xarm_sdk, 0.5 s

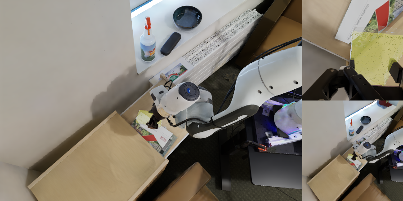R 696 72 143, 38 -3 -92, 11 99 1, 59. Camera 666 414 1050, 3 -43 -90, -100 -9 1
arm.set_servo_cartesian([695.9, 71.8, 143.5, 179.6, 22.7, 173.7])
arm.set_gripper_position(562)

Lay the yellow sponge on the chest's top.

arm.set_servo_cartesian([726.2, 135.3, 130.8, 180.3, 22.1, 181.5])
arm.set_gripper_position(184)
